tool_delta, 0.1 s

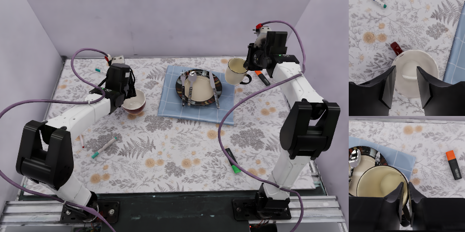R 309 649 647, -14 59 79, 99 7 12, 8. L -195 699 546, -11 59 80, 98 -6 18, 37. Camera 831, 1 86 52, 100 -1 0

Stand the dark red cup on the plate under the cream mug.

R500500500500500500492 L510489497496504500501
